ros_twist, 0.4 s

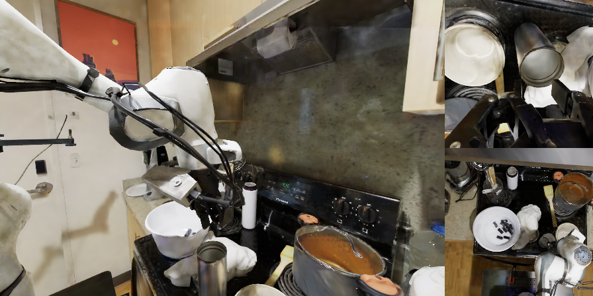R 368 -143 263, 20 3 -98, -12 99 0, 36. Camera 134 -459 502, 64 76 -13, 76 -65 -1

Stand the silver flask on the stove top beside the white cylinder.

twist: {linear: {x: 0.025, y: -0.003, z: -0.058}, angular: {x: 0.00, y: 0.00, z: 0.00}}
gripper: {position: 0.036}
